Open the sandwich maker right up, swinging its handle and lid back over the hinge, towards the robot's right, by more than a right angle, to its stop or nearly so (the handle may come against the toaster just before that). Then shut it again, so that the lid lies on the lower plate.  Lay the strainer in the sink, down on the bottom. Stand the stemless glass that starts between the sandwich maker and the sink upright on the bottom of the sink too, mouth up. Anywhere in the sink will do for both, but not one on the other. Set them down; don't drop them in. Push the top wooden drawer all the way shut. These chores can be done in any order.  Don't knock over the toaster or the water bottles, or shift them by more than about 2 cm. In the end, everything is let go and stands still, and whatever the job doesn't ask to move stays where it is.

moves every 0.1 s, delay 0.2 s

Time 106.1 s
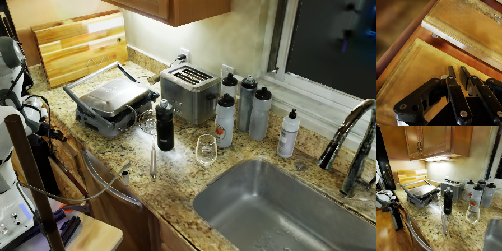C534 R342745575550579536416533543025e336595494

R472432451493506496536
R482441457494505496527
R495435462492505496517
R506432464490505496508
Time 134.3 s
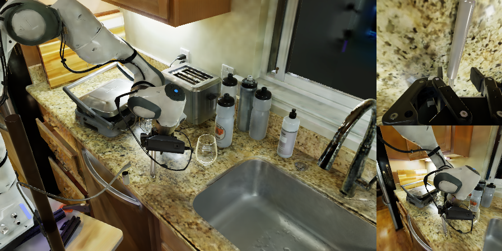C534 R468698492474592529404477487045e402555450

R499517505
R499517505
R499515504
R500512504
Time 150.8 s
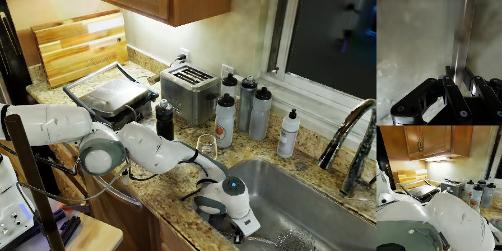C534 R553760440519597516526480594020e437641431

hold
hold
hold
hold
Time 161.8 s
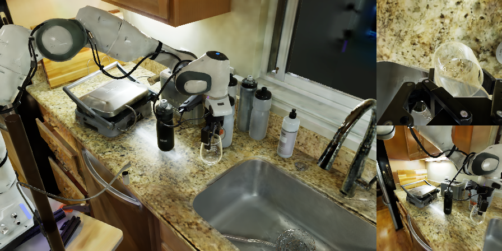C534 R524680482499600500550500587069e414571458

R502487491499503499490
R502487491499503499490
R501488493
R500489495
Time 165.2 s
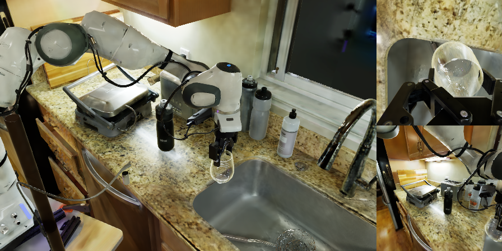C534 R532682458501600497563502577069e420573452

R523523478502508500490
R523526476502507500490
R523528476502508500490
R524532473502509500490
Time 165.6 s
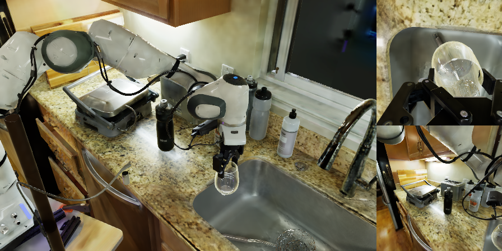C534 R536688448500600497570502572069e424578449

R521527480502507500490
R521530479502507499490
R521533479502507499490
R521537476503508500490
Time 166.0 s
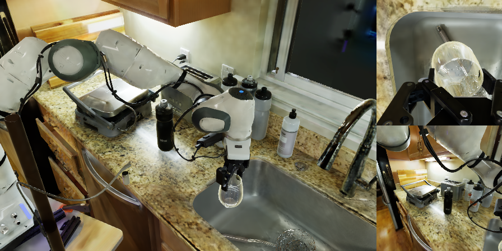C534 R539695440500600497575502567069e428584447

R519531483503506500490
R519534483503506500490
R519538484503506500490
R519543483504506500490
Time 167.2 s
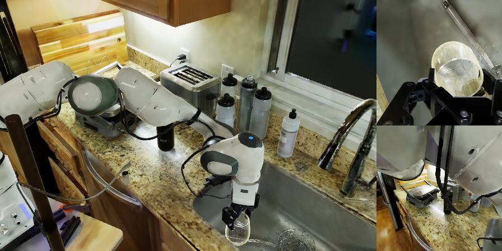C534 R544721423499600496583503556069e438604439

R511543498504502499490
R510541500504502499490
R510536502504502499490
R509532504504501500490
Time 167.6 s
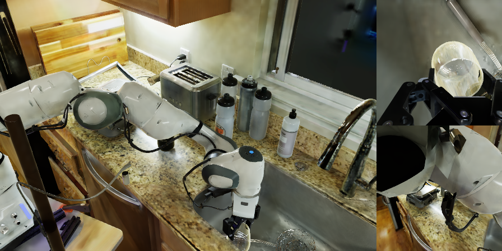C534 R545733420499600496584503555069e439614436

R509529504504501500490
R507527504504501500490
R505524504504501500490
R504522504504501500490
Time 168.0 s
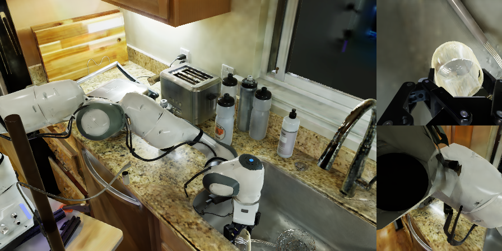C534 R547738420500600496584502554069e440619435

R504521504505501500490
R504520504505501500490
R503520504505502500490
R503518504504502501490
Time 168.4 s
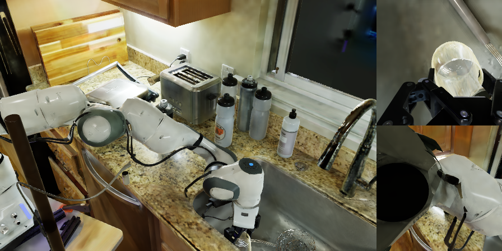C534 R547741420500600496584502555069e440623433

R502515504504501501490
R502513505504501501490e500516487
R500511505504501501490
R500510503504501501490
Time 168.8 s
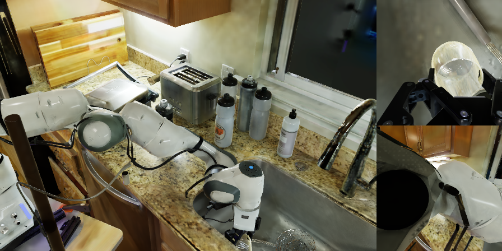C534 R548743420501600497584501554069e440626432

R500508501503501501490
R501506500
R502504502
R501502504
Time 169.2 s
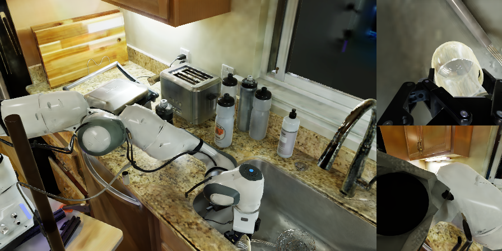C534 R547745420500600499585500553069e440627430

R500502504
R499502503
R498502502
R498502500
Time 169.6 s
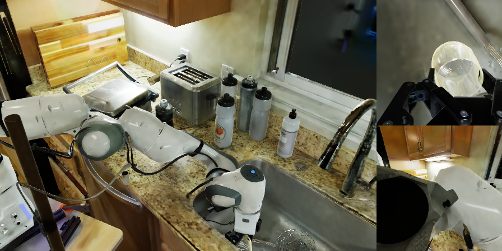C534 R548745421500600500585500553069e440629429

R497502500
R497502500
R497502500
R497502500
R497502500
R497502500
R498502500
R498501500500500500514
R498501500500500500514
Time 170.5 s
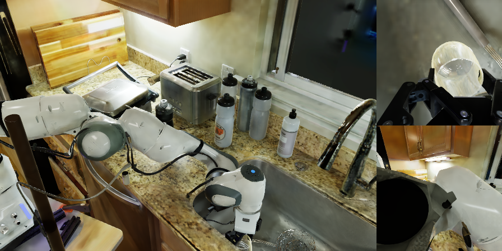C534 R548745421500600500585500553069e440629429

R498500500500500500514
R499497499500500500508
R504470499
R506444500
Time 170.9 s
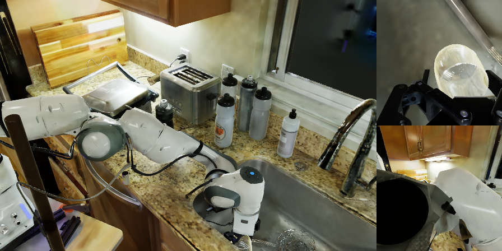C534 R546748421498600500585501553082e440628430

R506421500
R503429499
R498423499
R493421497
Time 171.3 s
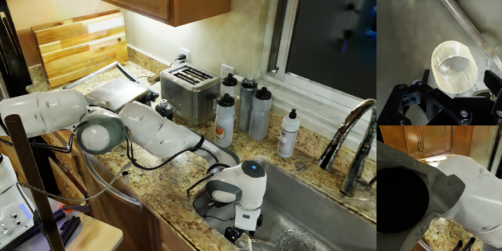C534 R550733422501600500586499552082e440619431

R492415496
R491408496
R491428497
R490428497
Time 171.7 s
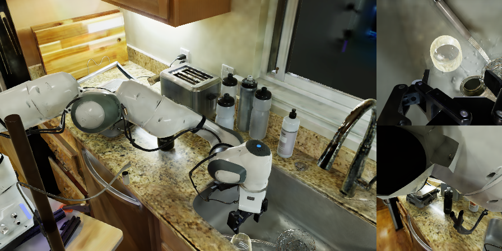C534 R550716422500600500586500552082e439607434

R491450497
R492466496
R494478496
R495485495
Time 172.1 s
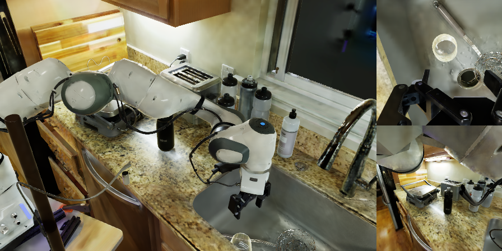C534 R549702422499600500586500551082e437597435

R497486495499497499500
R498485496499497499500
R500485497
R500488499
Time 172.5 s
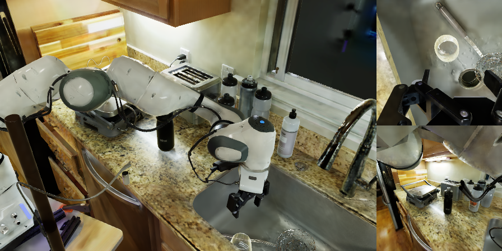C534 R548700421499600500585501553082e436594435

R500493499
R499499500
R500502500
R501503500
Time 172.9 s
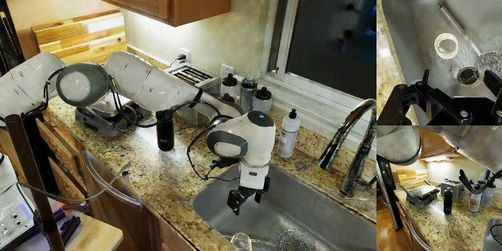C534 R548697421500600500584500554082e435592436

R502503500
R503502500
R503502500
R503502500
R503502500
R503502499
R503502500
R503502500
R503501500
R502501500
R502500500
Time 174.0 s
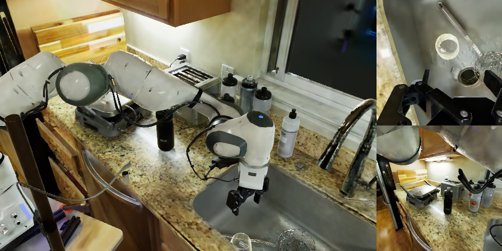C534 R547698421500600500584501554082e435592436

R502500500
R502500500
hold
hold
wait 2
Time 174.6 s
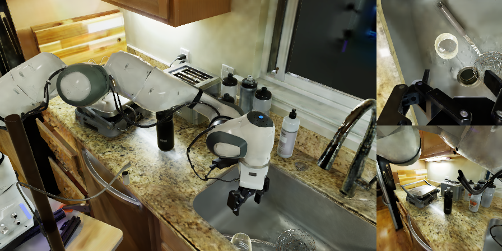C534 R548698421500600499584500554082e435592436

done
